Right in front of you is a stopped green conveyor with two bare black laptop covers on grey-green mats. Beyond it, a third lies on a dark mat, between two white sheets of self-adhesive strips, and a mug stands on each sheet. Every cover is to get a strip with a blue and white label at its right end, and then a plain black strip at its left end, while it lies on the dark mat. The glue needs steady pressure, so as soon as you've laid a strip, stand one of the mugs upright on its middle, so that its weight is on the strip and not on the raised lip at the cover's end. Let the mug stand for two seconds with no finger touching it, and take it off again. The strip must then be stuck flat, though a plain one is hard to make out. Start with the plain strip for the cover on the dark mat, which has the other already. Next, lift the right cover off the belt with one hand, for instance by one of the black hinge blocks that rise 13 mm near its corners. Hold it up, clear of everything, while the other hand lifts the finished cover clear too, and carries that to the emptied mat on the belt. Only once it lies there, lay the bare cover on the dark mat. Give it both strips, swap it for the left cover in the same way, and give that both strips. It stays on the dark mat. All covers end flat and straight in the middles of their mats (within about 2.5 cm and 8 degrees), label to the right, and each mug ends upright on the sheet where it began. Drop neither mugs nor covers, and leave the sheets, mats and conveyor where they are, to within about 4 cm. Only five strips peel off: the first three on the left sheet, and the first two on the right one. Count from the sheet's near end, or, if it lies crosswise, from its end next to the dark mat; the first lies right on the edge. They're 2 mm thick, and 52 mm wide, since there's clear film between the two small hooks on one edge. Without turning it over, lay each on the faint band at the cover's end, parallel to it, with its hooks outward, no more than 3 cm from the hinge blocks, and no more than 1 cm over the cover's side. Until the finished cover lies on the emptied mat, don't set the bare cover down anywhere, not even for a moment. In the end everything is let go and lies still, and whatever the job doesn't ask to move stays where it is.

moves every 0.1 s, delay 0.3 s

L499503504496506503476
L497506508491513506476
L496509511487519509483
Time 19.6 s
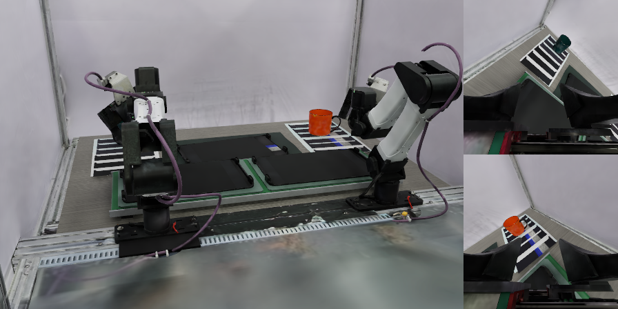C522 R610604593540500592588528461088 L429596532439533572560460569085

L498508515486523511500
L502503519488527513500
L503498521490529514500
L502493521491529515500
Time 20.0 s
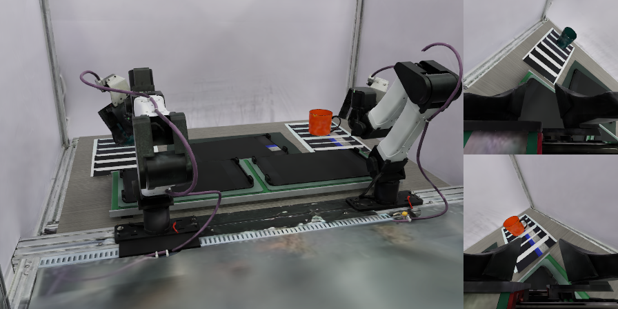C522 R610604593540500592588528461088 L426601533444542572567472569065

L500490522492529515500
L499487523492529516500
L498487523493529516500
L497488522493529516500
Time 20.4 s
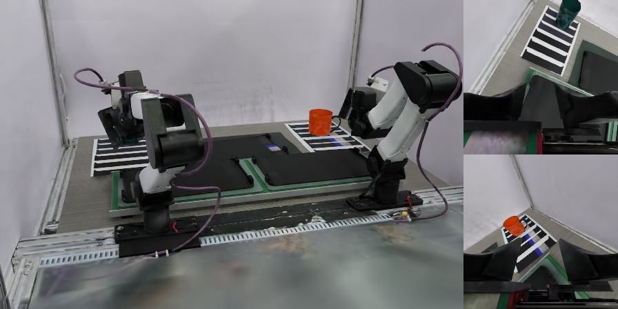C522 R610604593540500592588528461088 L426608536460552575585489552065

L497490521493528515500
L497491520492528515500
L497492518491528515500
L498495516490528514500
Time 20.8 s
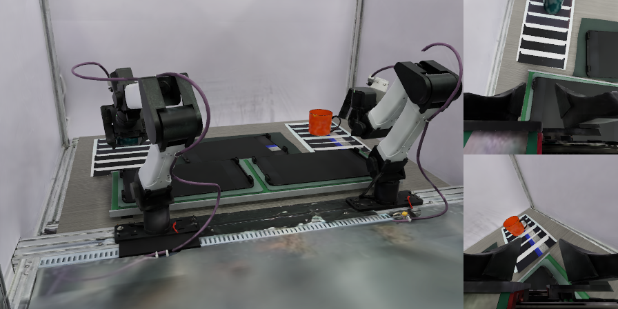C522 R610604593540500592588528461088 L425610540472559575594501534065

L497498515489527514500
L498500514489527513500
L498500513488527513500
L498501513488527513500
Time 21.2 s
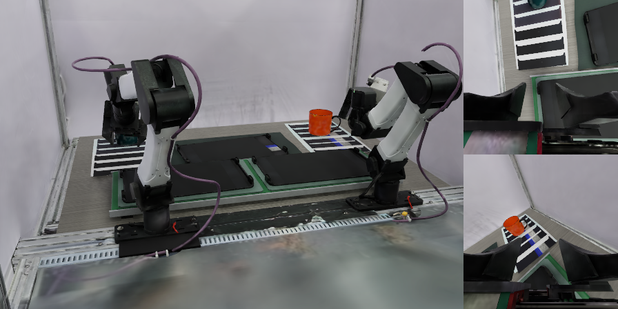C522 R610604593540500592588528461088 L423612545484568572599516507065

L498501513488527513500
L500502513488528512500
L501502513487528512500
L501502512487528511500
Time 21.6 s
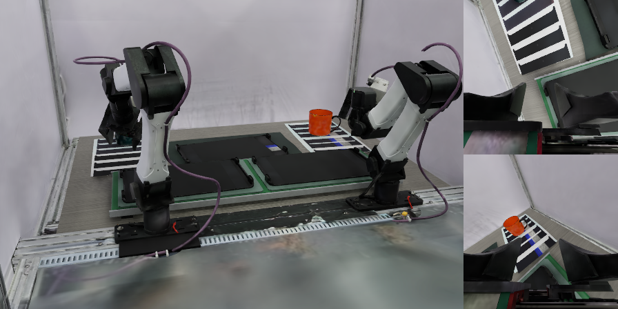C522 R610604593540500592588528461088 L421614548490575565596524486065

L500503511487527511500
L499504510486527512500
L498505509485526512500
L498505508485526512500
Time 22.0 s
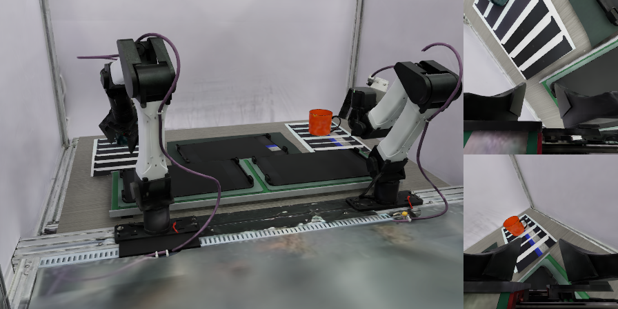C522 R610604593540500592588528461088 L420617552498583555587529460065

L497506507485526512500
L496506506485525512500
L496506506484525513500
L496505506484525513500
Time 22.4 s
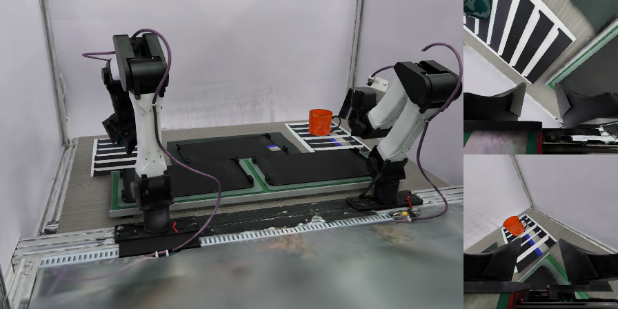C522 R610604593540500592588528461088 L419620556501590543572529437065

L496505506483525512500
L495506505483525512500
L495506504483525512500
L494510506485522510500
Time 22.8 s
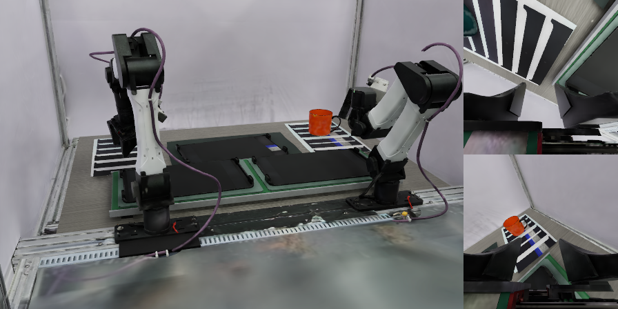C522 R610604593540500592588528461088 L417623559499596529552525419065

L493512509488518508500
L494511507491512505500
L498510502493508502500
L501506498494505501500
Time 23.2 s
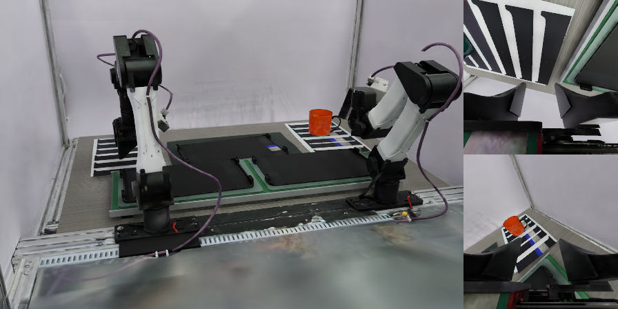C522 R610604593540500592588528461088 L415627563495598517533518407065

L502505498495504500500
L503507498495503499500
L504510497494503498500
L504511497494503498500
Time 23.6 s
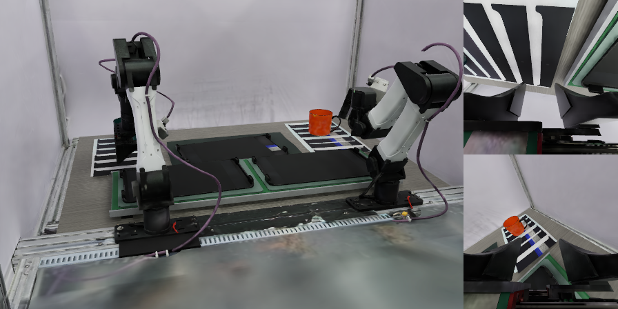C522 R610604593540500592588528461088 L414632563494599512529513405065

L504510497494503498500
L504508497495503498500
L504505497495502498500
L503504497496502498500
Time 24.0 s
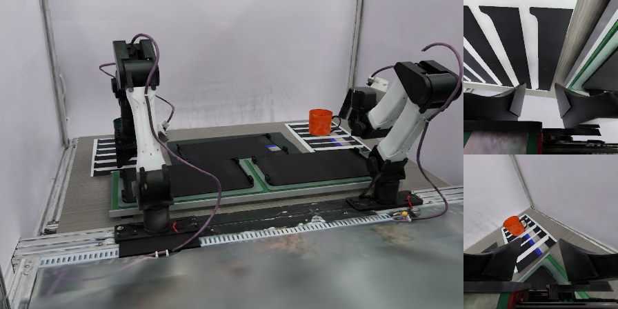C522 R610604593540500592588528461088 L414637562496600507529508404065

L503505497496502498500
L504506497496502498500
L504504497496502498500
L503501498497502499500
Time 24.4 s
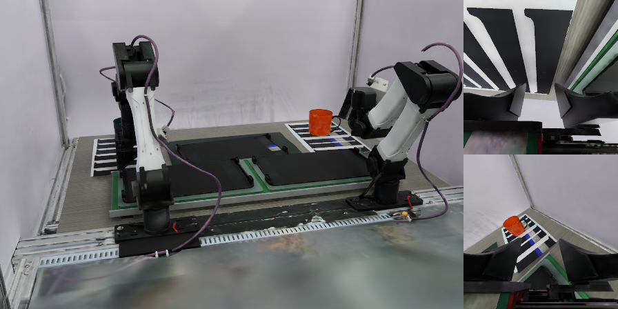C522 R610604593540500592588528461088 L414639562497600505528506404065

L503498498498502499500
L503497499
L503497499
L503497499498502499500
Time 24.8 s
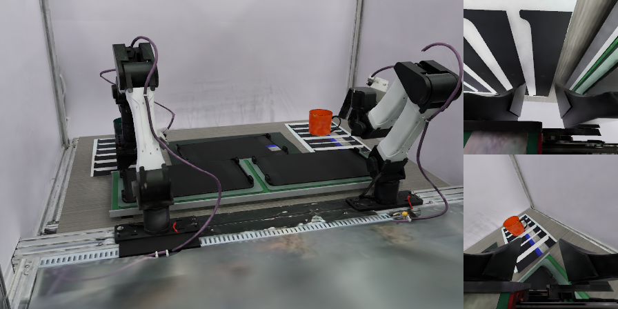C522 R610604593540500592588528461088 L415641562498600503528504404065

L503497499
L503497499
L503499498
L502500498
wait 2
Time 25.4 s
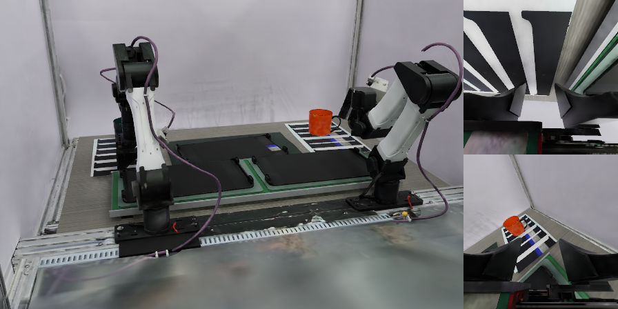C522 R610604593540500592588528461088 L415640562498600503527503404065

hold
hold
hold
hold
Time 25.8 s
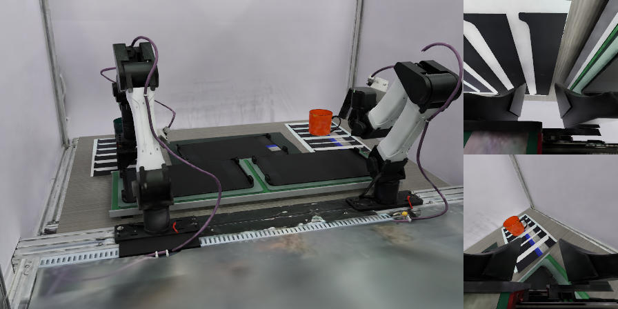C522 R610604593540500592588528461088 L415640561498600501527502404065

hold
L501504499
L501506498499500499500
L501508498
L502511497497501499500
L502512496497501498500
L502511497498501498500
L502508497
L501505498
L501505498
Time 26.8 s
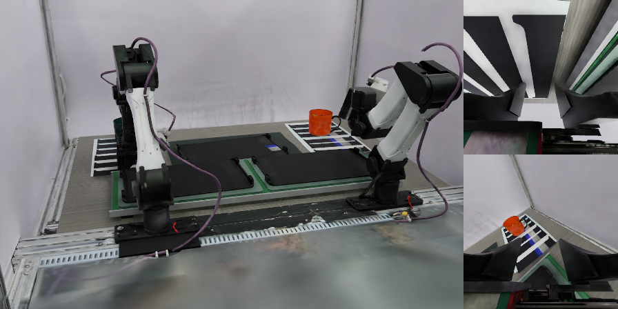C522 R610604593540500592588528461088 L415642561499600499526499403065

L501505498
L502505498
L502505498
L502505498
L502505498
L502505497
L502505496
L502505496499500499477
L503505497499500499477
L503505496498500499484
L503504493497499499493
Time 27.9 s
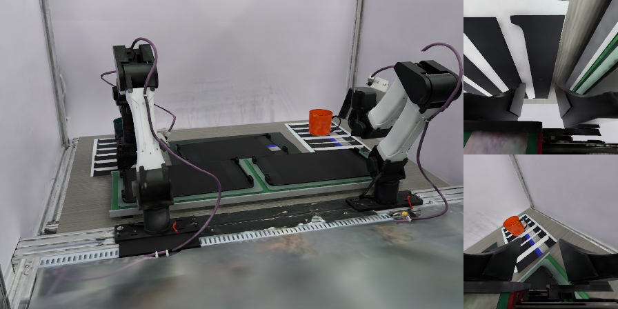C522 R610604593540500592588528461088 L415642561499600500525500403058

L503504493497499499493
L503504493497499499493
L503488494497499499490
L504472494497499499490
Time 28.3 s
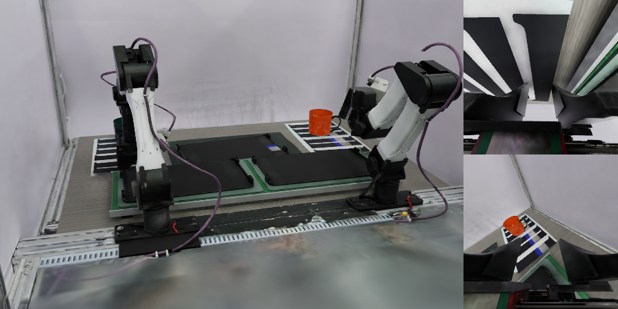C522 R610604593540500592588528461088 L415643562499600501525501403049

L505451495497499499504
L503431499499498500500
L505428505503490501500
L511434504504482501490
L522449501503476500490
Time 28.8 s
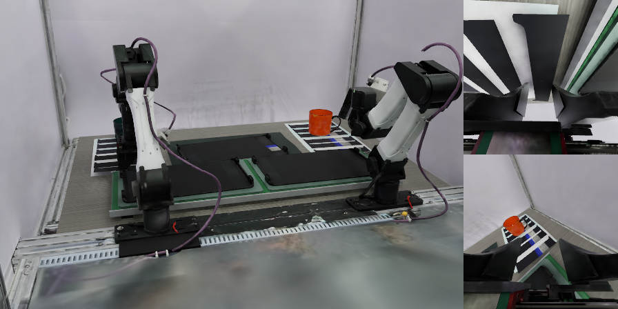C522 R610604593540500592588528461088 L416635561502600497525496403049

L529459503503472500504
L533468506504469501500
L534474509505468501500
L534480510506466501490
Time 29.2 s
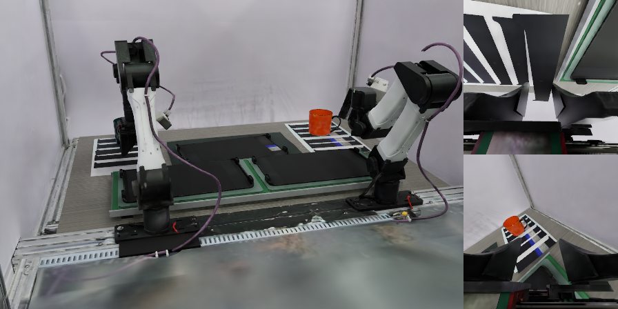C522 R610604593540500592588528461088 L421625563503600498539497408049

L533483512506466501490
L532485514507465501504
L532486518508465502500
L532488519508465502500
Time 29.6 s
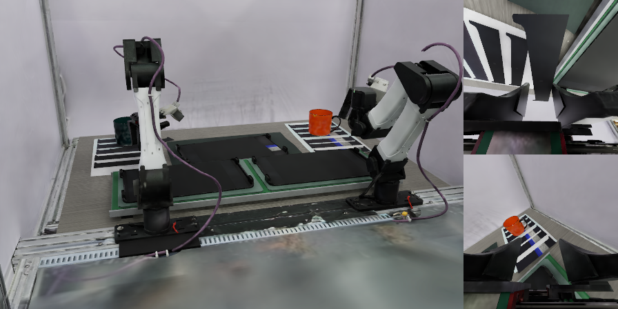C522 R610604593540500592588528461088 L432623565504600499561497421049

L532490521508465502490
L531491522508466502490
L530491524509465502504
L530490524509465502500
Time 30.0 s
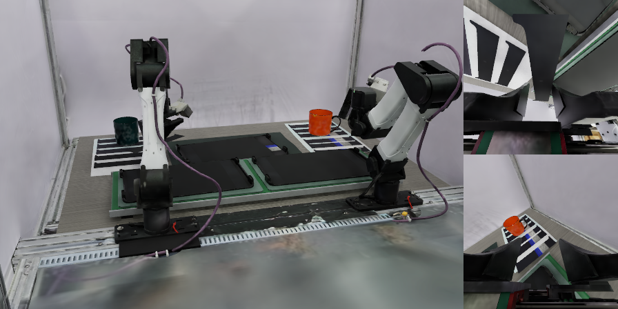C522 R610604593540500592588528461088 L445623567504600501582497443049

L530490525510465503500
L530489525510466503490
L530489526510466503490
L529489526510465503504
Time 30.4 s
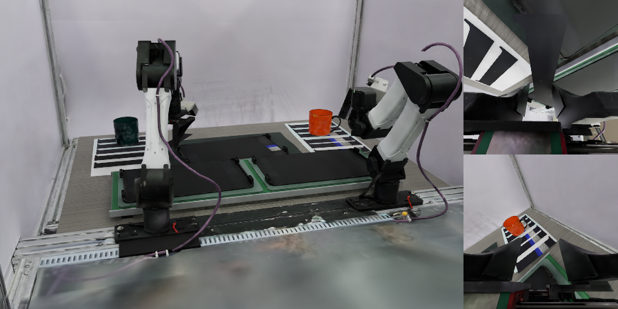C522 R610604593540500592588528461088 L455625570504600503595497468049

L529490527510465504500
L518489523510473504500
L516489522510475504490
L514488521509477504490
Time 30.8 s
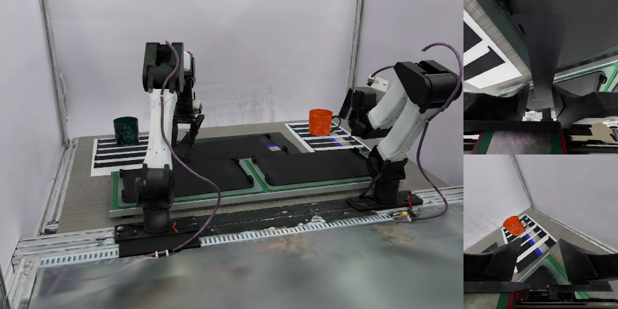C522 R610604593540500592588528461088 L466625573502600505600498495049

L514488522510477504504
L511488521509482504500
L508488518508484504500
L505487519509485504490
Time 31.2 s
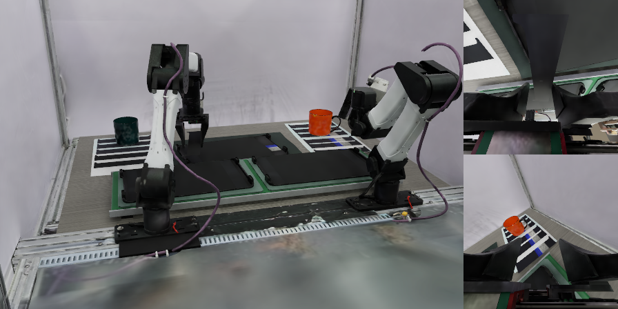C522 R610604593540500592588528461088 L471626576501600507599499511049

L504487518508486505490
L505487516508487505504
L506488516508488505500
L505488514507489504500
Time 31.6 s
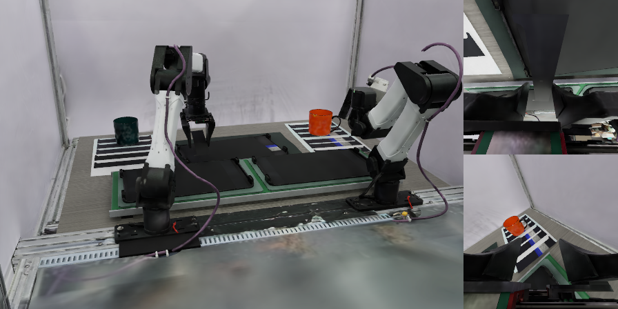C522 R610604593540500592588528461088 L475626577499600508597499523049

L504487515507489504490
L501487514507491504490
L498486512507493505504
L496487510506495505500
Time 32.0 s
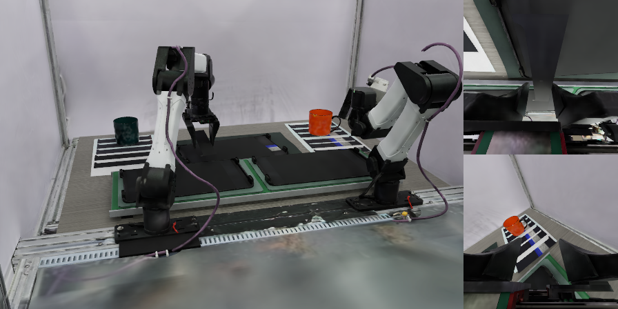C522 R610604593540500592588528461088 L478627579499600509595499530049

L496486510506496505500
L496486510506496505490
L496486511507496505490
L496488510506497504504
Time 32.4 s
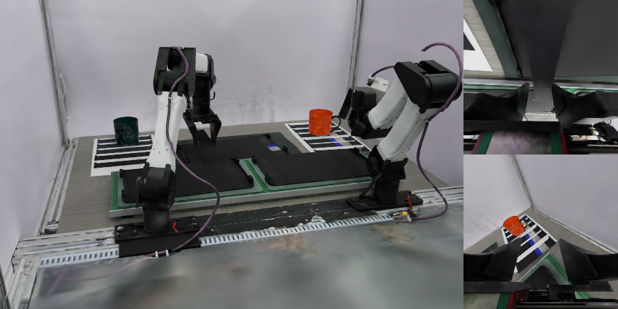C522 R610604593540500592588528461088 L478627579498600509595499532049

L496492506504498503500
L497494504503499502500
L498495502502500501490
L500496501
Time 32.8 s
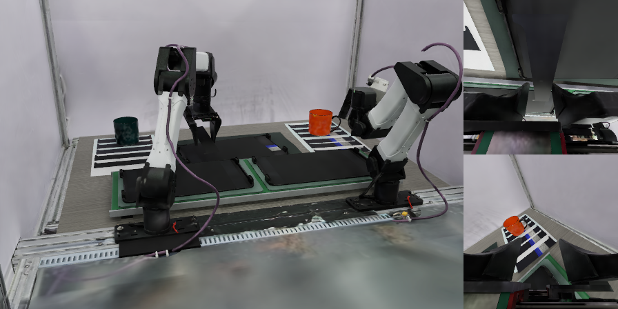C522 R610604593540500592588528461088 L478625581494599512594501535049

L501496501501500499504
L501496501
L501496500
L501497500501500499490
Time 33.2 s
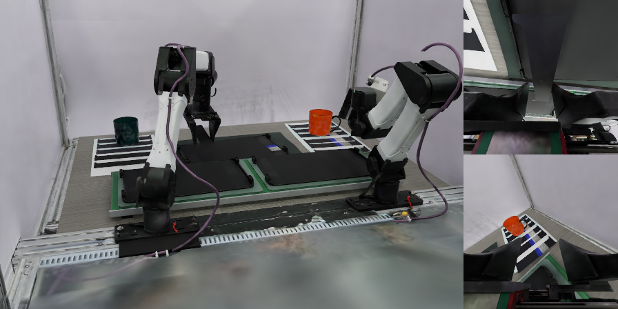C522 R610604593540500592588528461088 L477624581493599513594502535049

L501498499
L501498499501500499504
L501498499
L501498499
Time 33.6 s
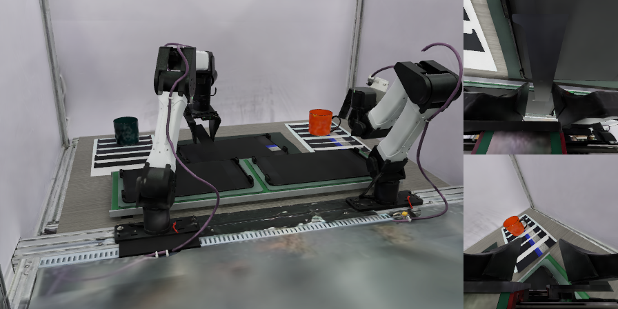C522 R610604593540500592588528461088 L477624582493599514594502535049

L501499499500500499490
hold
L501503499499500499504
L501503499
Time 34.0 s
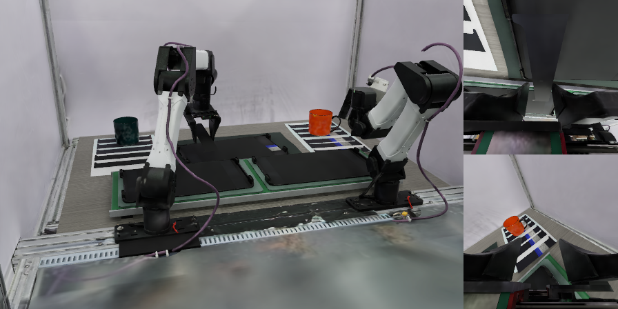C522 R610604593540500592588528461088 L477623582493599515594501535049

L500503500
L500502500
L500502500500500500490
hold
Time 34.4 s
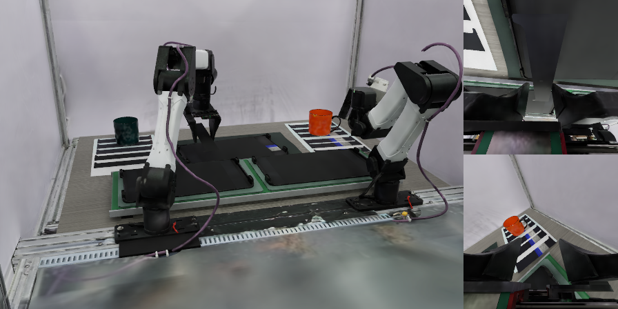C522 R610604593540500592588528461088 L477623581494599514594501535049

L499501500500500500504
hold
hold
L499500501500500500490
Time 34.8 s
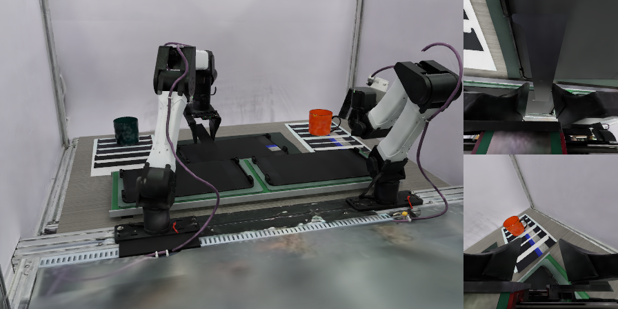C522 R610604593540500592588528461088 L477624581494599514594501535049

L494507506497500499504
L489514512494500498500
L486523518491500497500
L481533517487500497490
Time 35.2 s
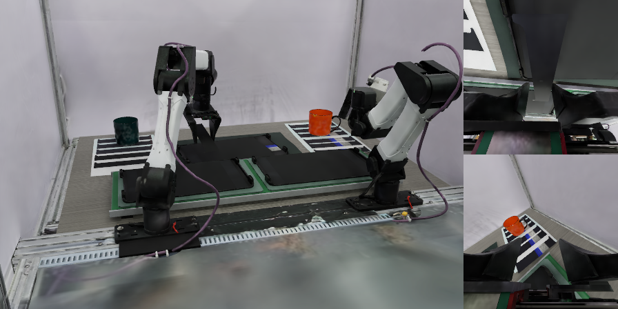C522 R610604593540500592588528461088 L477624581494599514594501535049

L482537508484501498490
L488534499485503498504
L493526495487503498500
L495521493489503498500
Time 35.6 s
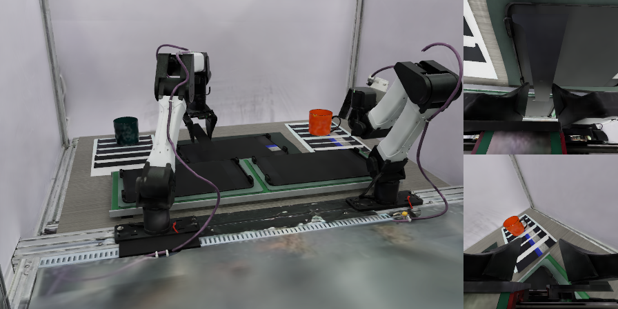C522 R610604593540500592588528461088 L473629590497599511592499538049

L496518495491503499500
L497519494492503499500
L497519493492503500490
L497519492493502500490
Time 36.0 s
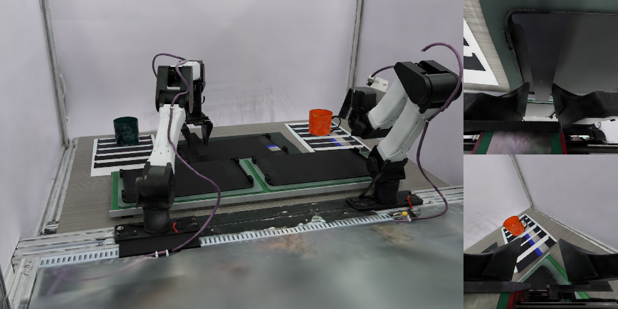C522 R610604593540500592588528461088 L471633592499600505593499538049

L497520493494502500504
L497521493495502500500
L497519493494502500490
L497514496496502500490
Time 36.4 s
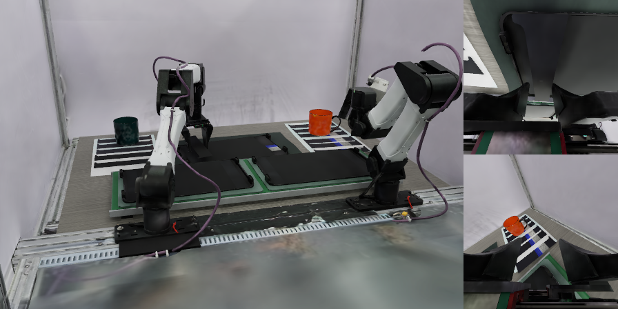C522 R610604593540500592588528461088 L471636591499600503593500537049

L497508499498502499504
L497508499
L498508499498501500490
L498508498
